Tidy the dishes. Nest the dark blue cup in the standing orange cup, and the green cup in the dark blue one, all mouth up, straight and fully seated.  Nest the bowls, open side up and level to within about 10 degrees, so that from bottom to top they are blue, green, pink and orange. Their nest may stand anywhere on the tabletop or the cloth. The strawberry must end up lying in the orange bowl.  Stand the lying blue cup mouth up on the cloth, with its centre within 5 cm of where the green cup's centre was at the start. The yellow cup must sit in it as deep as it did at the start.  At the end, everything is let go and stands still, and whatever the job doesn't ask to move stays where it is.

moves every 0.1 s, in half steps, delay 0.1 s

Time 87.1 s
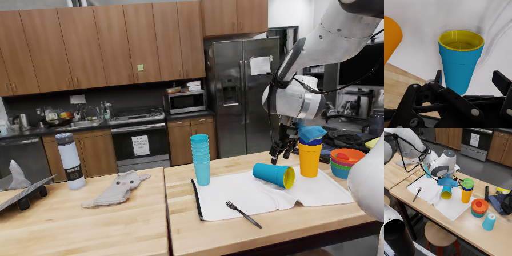C515 R577601455479597514422493437088e591474348

R492510531
R495508526
R495506523
R496504521
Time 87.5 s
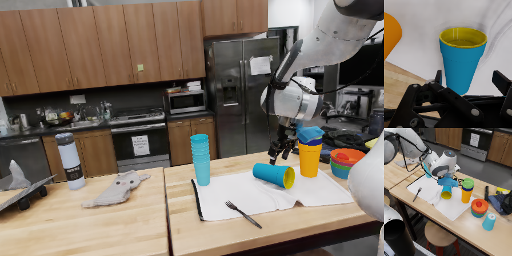C515 R577602457479597514422493437088e590475350

R496504521
R496504518
R499504513
R499504507
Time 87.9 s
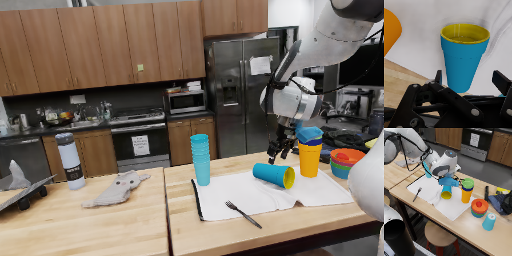C515 R576602459478596515422492437088e590475352

hold
hold
R501496496
R501496496
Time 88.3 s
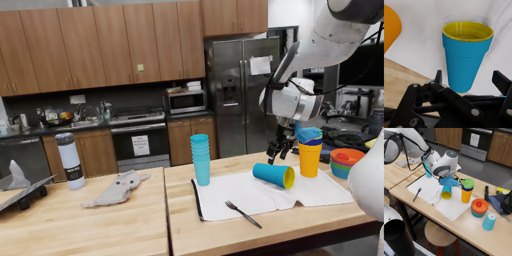C515 R576603460477596515423492437088e590476353

R501496496
R501496496
R501496496
R501496496
R501496496
R501496496
R501496496
R501498496
R500500494
R500500494
R500502494
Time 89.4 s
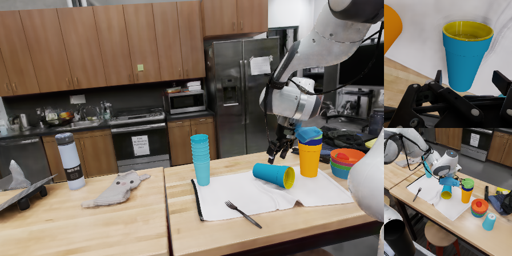C515 R576603460477596515423492437088e590476353

R501502496
R501502496
hold
hold
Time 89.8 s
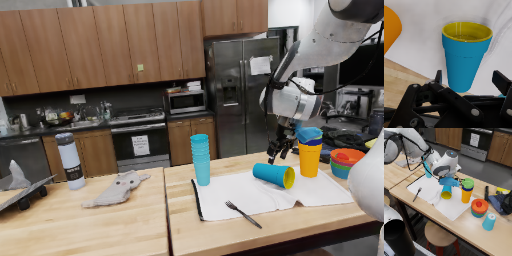C515 R576603460477596515423491437088e590476353

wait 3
R497514503
R493526504
R487548507
R483568514
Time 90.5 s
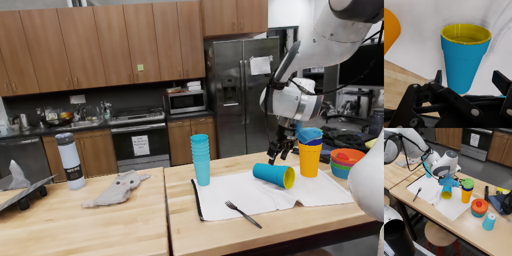C515 R576604459477596514423491437088e590476353

R481576520
R482578524
R484570526
R485558527
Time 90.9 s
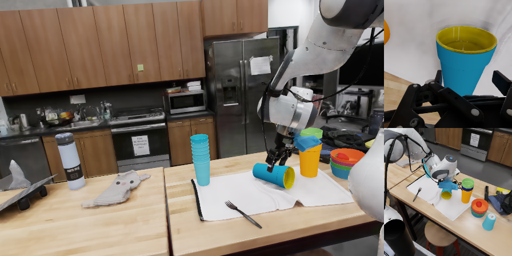C515 R574612458477596513423490437088e588478358

R486546529
R488538530
R489530529504502499460
R492522528504502499460
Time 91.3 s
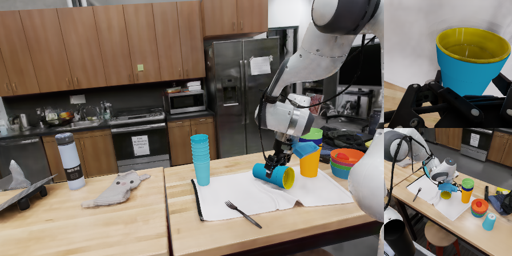C515 R573617459477596513423490437086e587480363

R492518526504502499460
R493516524503502500460
R493516524503502500460
R492516523503502500460
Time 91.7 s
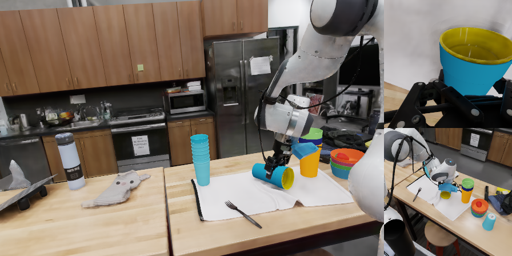C515 R573618459477596513423490437078e587480364

R495504520
R496492513
R500466506
R500442503
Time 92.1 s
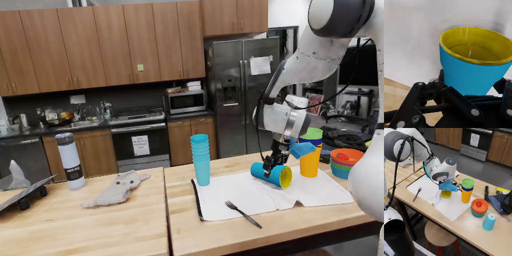C515 R572618462477596515423491437078e587481365

R501430499
R503426491
R504440484
R505458483
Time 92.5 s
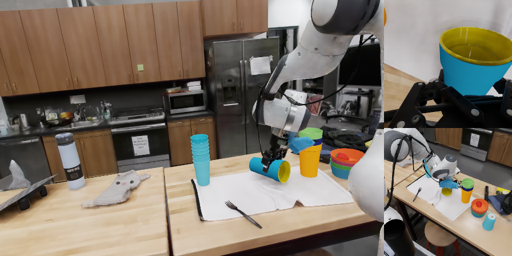C515 R571612464477596516424492436078e587480363

R505472480
R507482479496502499490
R507484479496502499490
R507484479496502499490
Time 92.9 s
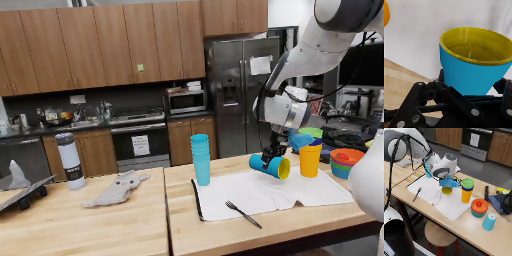C515 R571610464476596517424492436078e588479361

R505484480
R502486483
R500490489
R500496494
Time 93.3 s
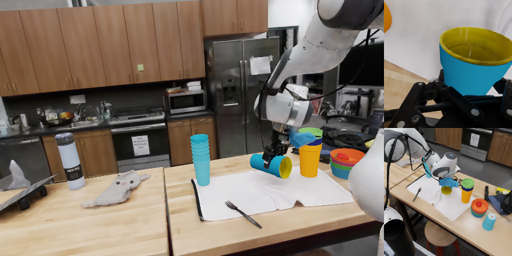C515 R572608462477596515423492437078e588478359

hold
hold
R500504503
R500504506
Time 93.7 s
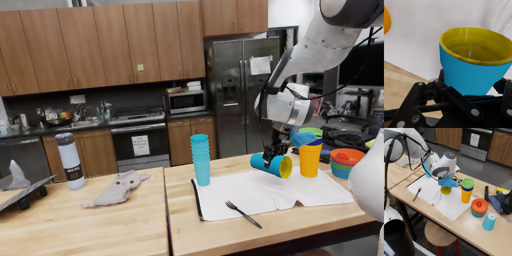C515 R572607461477596515423491437078e588477357

R500504506
R500504506
R500504506
R500504506
R500504506
R500502506
R500502506
R500500506
R500500506
R500500506
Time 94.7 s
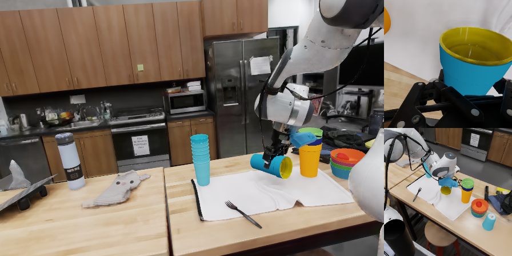C515 R572608461477596515423491437078e588477358

hold
hold
hold
hold
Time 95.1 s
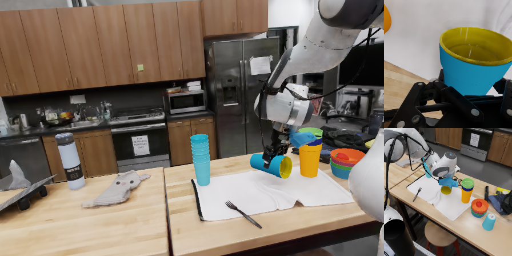C515 R572608462477596515423491437078e588478358

hold
R497490497494504500490
R493478496489508500490
R486470495477516500490
R480462492466522501490
R473462491459528502490
R469468492456530502490
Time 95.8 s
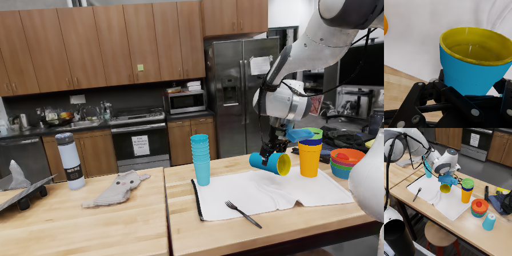C515 R570604461478597507419485443078e588478359

R465478494455532501490
R463486495453530500490
R460492495452530498490
R460494495452530498490
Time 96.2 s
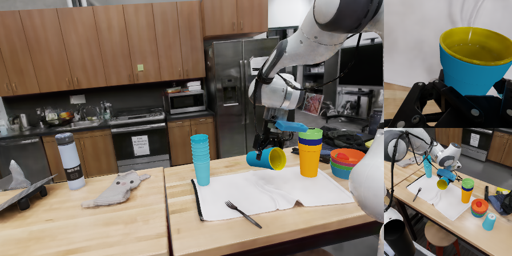C515 R565600460476596490412474460078e587479362

R460494495452532498490
R459494497452532498490
R458492498453532500490
R452490498453532502490
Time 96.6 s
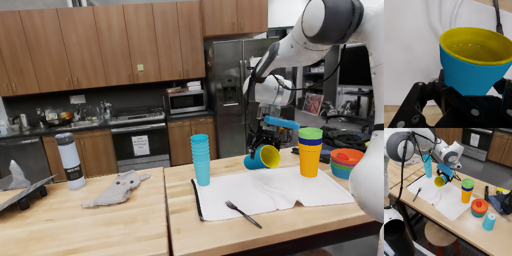C515 R560599458474593472407468480078e585484370

R449488498452532504490
R446486498452532504490
R448486500452534504490
R448486500452534504490
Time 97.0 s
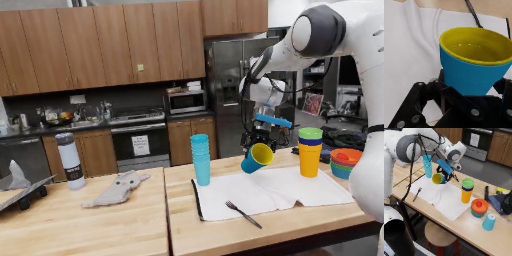C515 R554599457469585457406466501078e584489378

R449484498452534504490
R450484500451534505490
R450482500451534505490
R452482501451534505490
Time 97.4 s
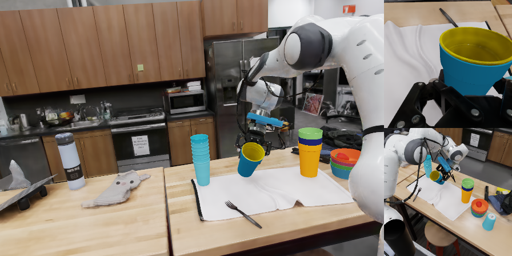C515 R547598456462574445408469523078e583496386

R452482501451532505490
R450480500451532505490
R450480500451532505490
R448478500451534508490
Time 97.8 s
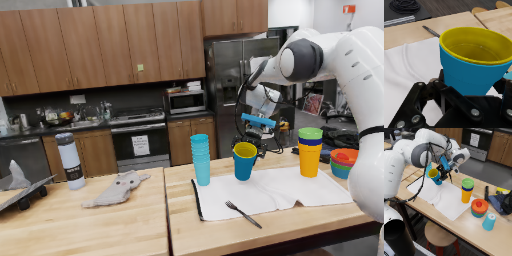C515 R541598455452561437413476543078e583503392

R448480500451534508490
R450480500451534508490
R453486500452530507490
R456490499458528507490
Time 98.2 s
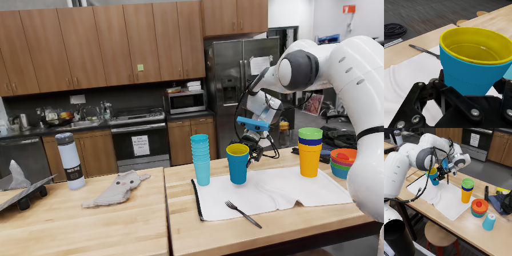C515 R534598454442547434421487560078e583509396

R466500501466520506490
R476506502477514506490
R484508502485508507490
R487510504489506506490
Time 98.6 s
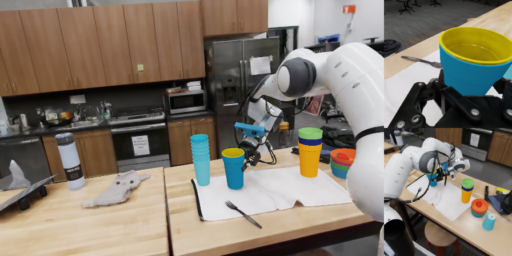C515 R531602454436538433427495568078e584513399

R490506507492506506490
R490508507494506506490
R490508507494506506514
R490510507494504506510
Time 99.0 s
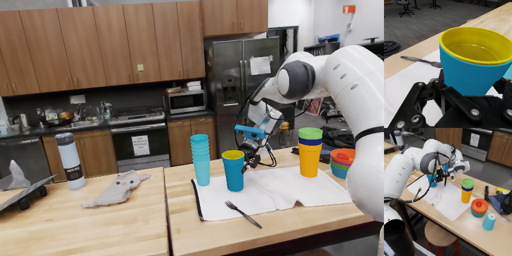C515 R530604454435537433427496568078e584515400

R490510507494504506510
R490508507494504506505
R497494514496504504500
R508480524497504506500
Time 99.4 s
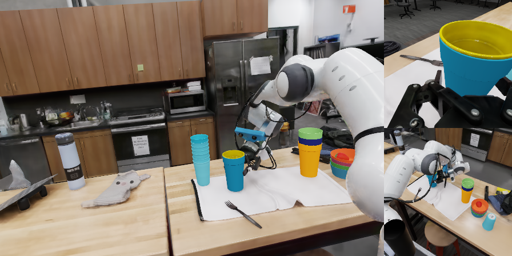C515 R530606453435536433427497568088e584516401

R522462538497504506500
R533450546497504506500
R542438549494504506500
R543432547493502504500
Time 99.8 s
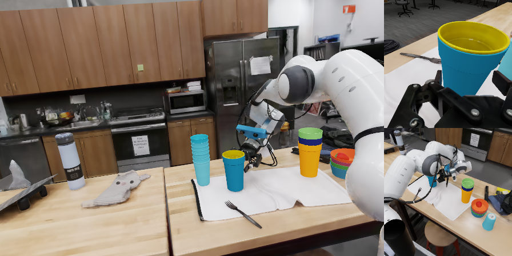C515 R533604458434537434428495569088e586518402

R540422542493502504500
R533414538494500503500
R522422526494500503500
R513430518494500503500
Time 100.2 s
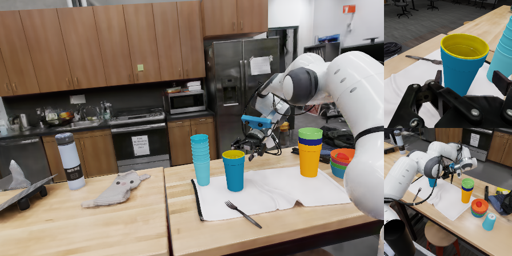C515 R539594464434536435428495570088e589519402

R506452508494500503500
R501468501493500504500
R500478500493500504500
R500480497493500504500
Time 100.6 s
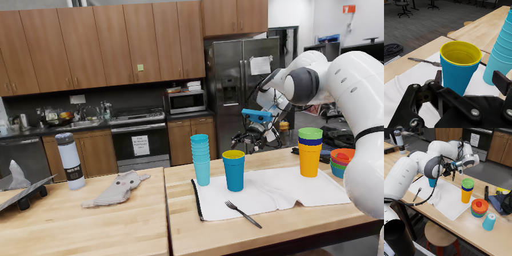C515 R540589466434537434428495569088e590519403

R501482499493502504500
R501482499493502504500
R500484500494502503500
R501488501
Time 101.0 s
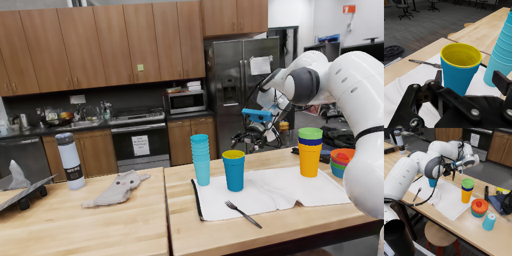C515 R541588465434535434428496569088e591519403

R499492501
R496496501
R496500501
R496500501
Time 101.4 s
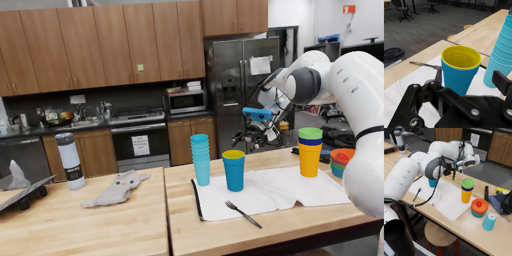C515 R541587466433534434428496570088e591519403

hold
hold
hold
hold
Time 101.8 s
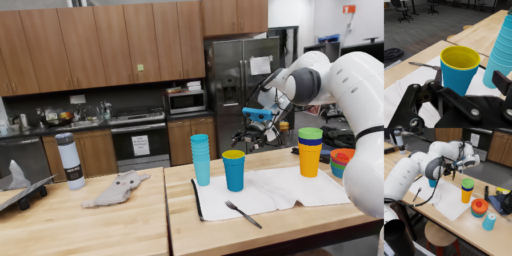C515 R541587466433534434429496570088e591520403

hold
hold
hold
hold
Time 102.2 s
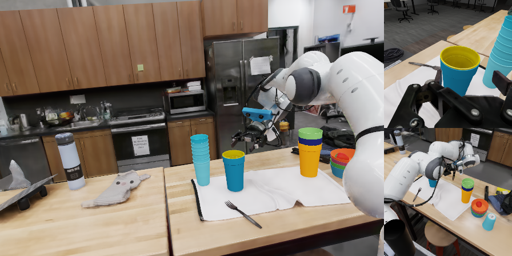C515 R541587466433534434429496570088e591520403

hold
hold
hold
hold
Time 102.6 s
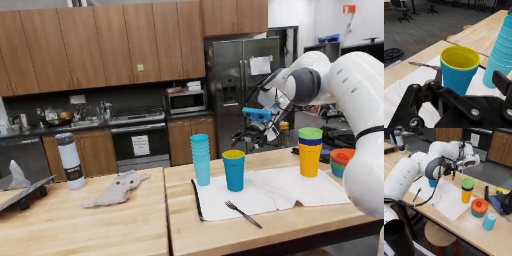C515 R541587466433534434429496570088e591520403

hold
hold
hold
hold
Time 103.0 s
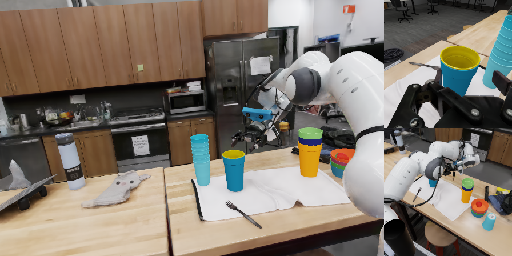C515 R541587466433534434429496570088e591520403

done
